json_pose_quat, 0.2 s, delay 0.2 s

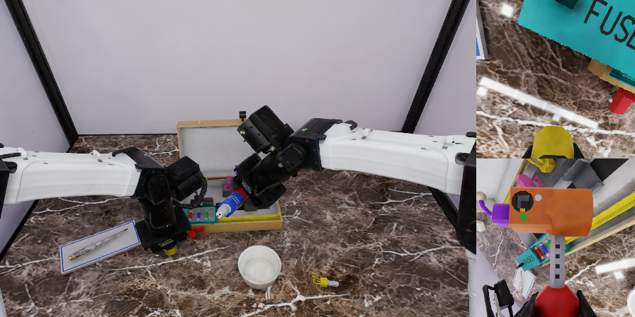R 322 -5 145, 33 44 -83, -55 -63 -55, 30. L 252 158 46, 8 0 -100, 48 -88 4, 30. Camera -169 -1 663, 76 0 -65, 0 -100 -1
{"right": {"position": [0.322, -0.005, 0.145], "rotation": [0.276, -0.899, 0.330, -0.080], "gripper": 0.030}, "left": {"position": [0.252, 0.158, 0.046], "rotation": [0.010, 0.968, 0.248, 0.039], "gripper": 0.030}}

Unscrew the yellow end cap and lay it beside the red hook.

{"right": {"gripper": 0.017}, "left": {"position": [0.240, 0.162, 0.025], "rotation": [-0.003, 0.970, 0.241, -0.002], "gripper": 0.019}}
